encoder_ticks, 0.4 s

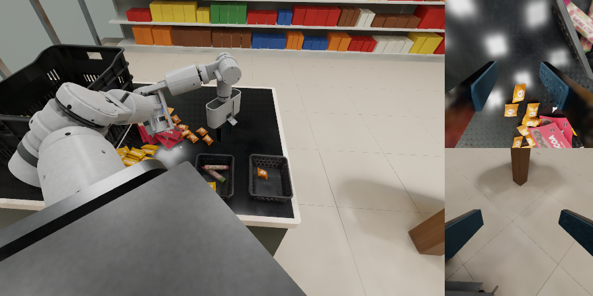R joints -98 76 100 -96 26 44 -15, 518 -413 -64, 73 3 -68, 4 -100 0, 94. L joints -127 -49 124 -90 -52 102 54, 454 565 100, 0 0 -100, -98 -19 0, 50. Torso joints 255. Base. Head 52 46. Camera 38 42 711, 43 55 -72, 79 -62 0
930,2911,3185,953,2343,2551,1881,94,601,1489,3461,1029,1458,3206,2660,50,255,0,0,2048,2638,2571

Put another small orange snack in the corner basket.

930,2911,3185,953,2343,2551,1881,94,644,1576,3423,1122,1423,3118,2923,50,255,0,0,2049,2638,2571
